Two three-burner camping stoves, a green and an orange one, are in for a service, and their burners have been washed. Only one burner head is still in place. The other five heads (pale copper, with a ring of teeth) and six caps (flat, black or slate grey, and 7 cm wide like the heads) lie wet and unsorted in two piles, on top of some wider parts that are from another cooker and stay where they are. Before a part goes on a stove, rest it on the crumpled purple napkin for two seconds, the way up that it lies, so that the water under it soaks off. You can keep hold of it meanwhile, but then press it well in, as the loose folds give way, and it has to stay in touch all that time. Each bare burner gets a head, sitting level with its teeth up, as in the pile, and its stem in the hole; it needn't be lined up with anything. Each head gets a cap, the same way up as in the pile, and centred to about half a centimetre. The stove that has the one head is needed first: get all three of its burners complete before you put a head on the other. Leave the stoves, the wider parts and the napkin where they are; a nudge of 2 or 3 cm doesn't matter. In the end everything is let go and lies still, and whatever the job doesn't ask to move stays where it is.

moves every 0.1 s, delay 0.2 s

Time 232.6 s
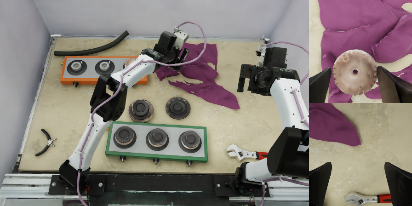C561 R593706382508584553599500484086 L522721436547559566582500442073

L509496502503502497490
L508509500
L508511499
L508511499
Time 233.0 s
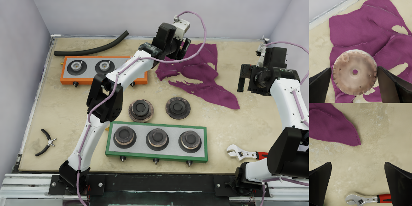C561 R593706382508584553599500484086 L524709438550551570582500442073

L506511500
L504512501
L503513500
L503515499
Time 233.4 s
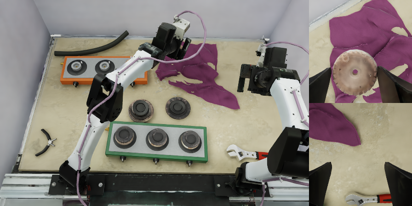C561 R593706382508584553599500484086 L524708438550549571582500442073

L502516498
L501517498497501502490
L500516498497501502490
L500513498
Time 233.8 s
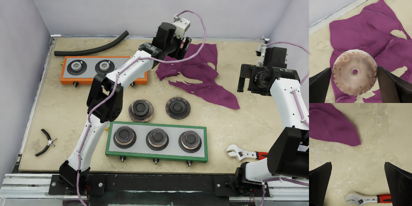C561 R593706382508584553599500484086 L525707439551548571581500442073

L500506498
L499502498
L499500498
L499501498
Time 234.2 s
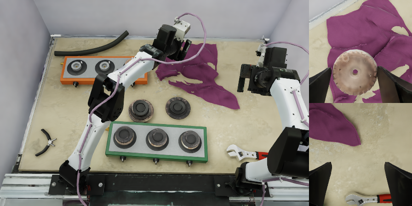C561 R593706382508584553599500484086 L525711439551550570581499442073

hold
hold
L499499499
L500498499
L500497499
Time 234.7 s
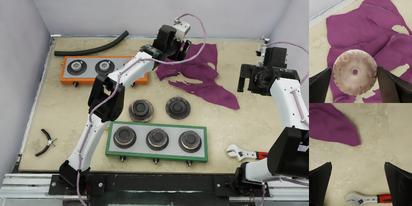C561 R593706382508584553599500484086 L525712439551550570581499442073

L500497499
L500497500
L500496500
L500496500
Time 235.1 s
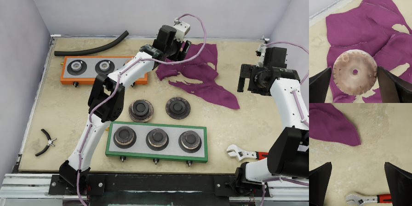C561 R593706382508584553599500484086 L525712438551551569581499441073

L494492500501499500490
L488488499500498500490
L474484498502496498490
L462473499505494496490
L455460501510492493490
L453444510516490489490
L454441514517490489490
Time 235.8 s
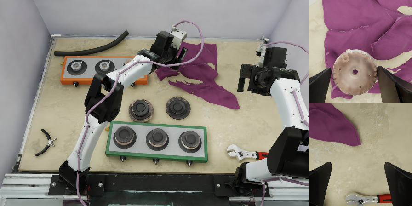C561 R593706382508584553599500484086 L518719433547558566582499443073

L456445513515490491490
L457454512511489493490
L455463509509489494490
L452472506507488495490
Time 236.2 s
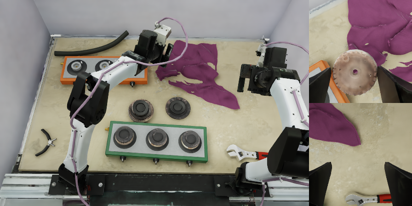C561 R593706382508584553599500484086 L504711433544550574586499449073

L449477505506487496490
L449477505506486496490
L450477506507486496490
L450476506507486496490
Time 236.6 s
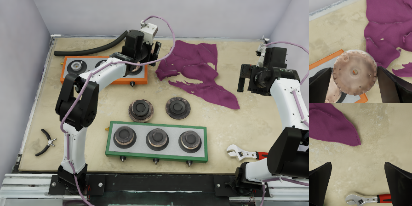C561 R593706382508584553599500484086 L491709433538549578590499456073

L449477506507486496490
L448478505506486497490
L448480505504486497490
L449481504499486499490
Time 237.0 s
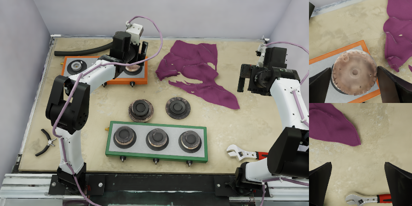C561 R593706382508584553599500484086 L477709432530549582594499466073

L449483503495486500490
L448487500491486501490
L448486500491486501490
L448483500493486500490
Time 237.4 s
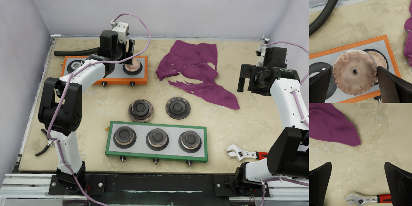C561 R593706382508584553599500484086 L462709432520553582597499477073

L447486499495486500490
L447487498497487500490
L448486498499487500490
L448483499501488500490
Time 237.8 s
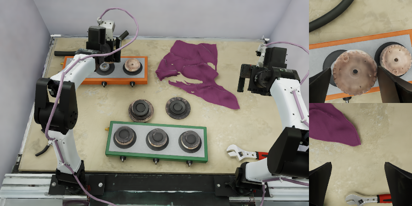C561 R593706382508584553599500484086 L448710432510562578599499488073

L449481499502488500490
L449478503505489500490
L449476507508490500490
L464477507508493500490
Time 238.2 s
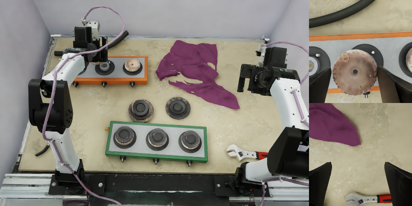C561 R593706382508584553599500484086 L433710431502564577600499499073

L464474510510494500490
L464471512512495501490
L469472511511496501490
L465480509510495502490
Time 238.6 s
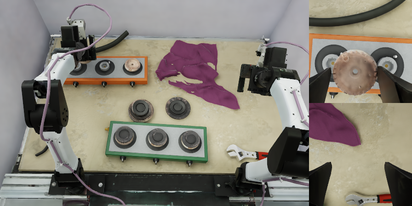C561 R593706382508584553599500484086 L421709432495563578600499507073

L464490506508496502490
L474502502505498502490
L481513498501499501490
L490517497
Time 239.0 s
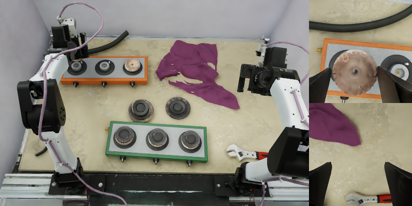C561 R593706382508584553599500484086 L412708433491559580599499512073

L495515499500500501490
L495514500500500501490
L494512500499500501490
L494511501
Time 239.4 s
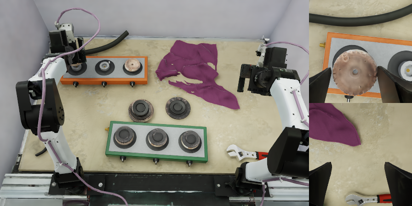C561 R593706382508584553599500484086 L410713431491561579599499513073

L494513500499500500490
L494515499498500500490
L494515500
L493516499498499500490
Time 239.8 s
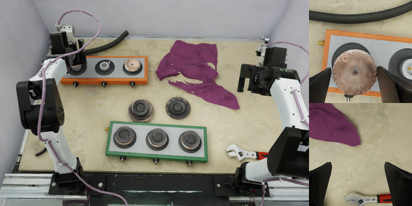C561 R593706382508584553599500484086 L410715430491562578599499512073

L493515500
L493513501
L492510502
L492508502
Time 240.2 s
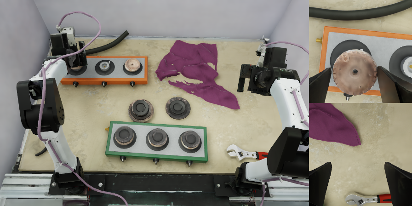C561 R593706382508584553599500484086 L410717429492563577599499512073

L492508502
L493508502
L496505501
L499502501
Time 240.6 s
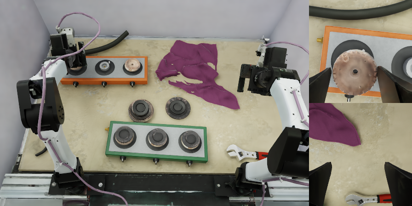C561 R593706382508584553599500484086 L409718429491564577599499513073

hold
L500498501
hold
hold
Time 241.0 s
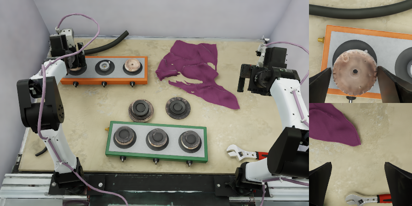C561 R593706382508584553599500484086 L408719430490564577599499513073

L500502502
L499505505
L498508507
L497510509
L497505509
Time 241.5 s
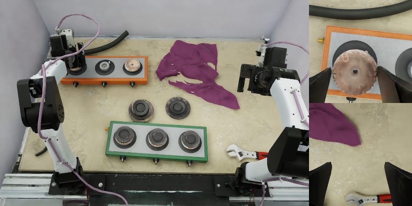C561 R593706382508584553599500484086 L408720430490564576599499513073

L497501509
L497500508
L497500507
L497503505
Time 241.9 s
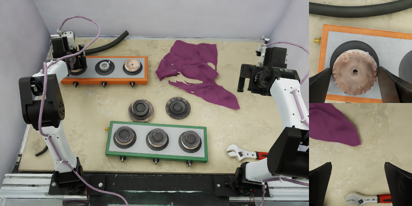C561 R593706382508584553599500484086 L408724431491564576599499513073

L498505503
L498504502
L499503501
L499502501
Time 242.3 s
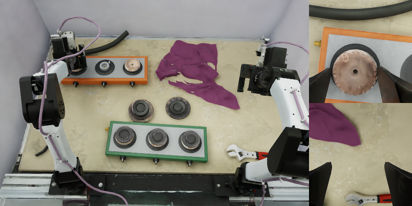C561 R593706382508584553599500484086 L408725432491563577599499513073

hold
hold
hold
hold
hold
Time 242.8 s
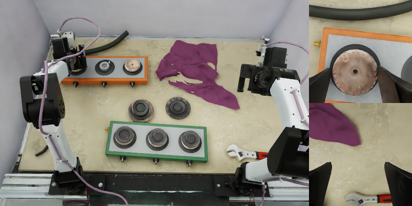C561 R593706382508584553599500484086 L407725432491563577599499513073

L500500500499500500516
L500500500499500500516
L499500500499500500514
hold
L500497500
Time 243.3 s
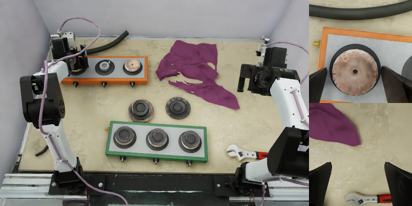C561 R593706382508584553599500484086 L407726432491564577599499513087

L500497501
L501498500
L501491500
L501484499500502500500
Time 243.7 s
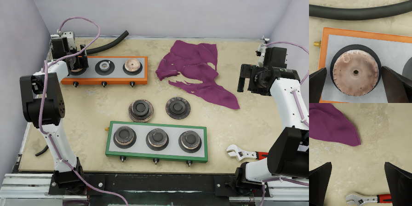C561 R593706382508584553599500484086 L407726433491564576599499513087

L501470500503504501500
L501458499506506501500
L503446497510507501500
L505434497515509501500
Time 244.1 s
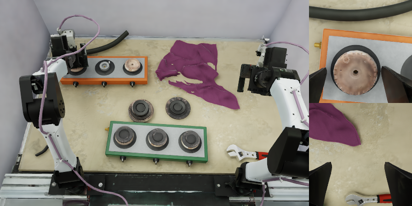C561 R593706382508584553599500484086 L407724433492565576599499511087

L513431493519511501500
L522439488520513501500
L532459480518513500500
L539475477515514500500
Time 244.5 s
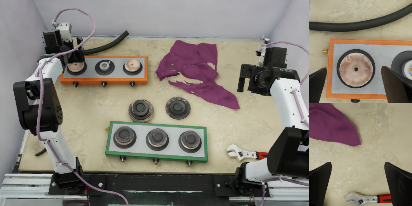C561 R593706382508584553599500484086 L408709432498556583600499503087

L544484477511513500500
L548486478509514500500
L548485478508514500500
L545487476507513500500
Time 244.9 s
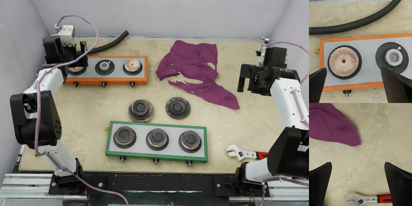C561 R593706382508584553599500484086 L417705424507549587600498492087

L544490474503512500500
L544494474499512501500
L545497473494512502500
L544504469488512503500
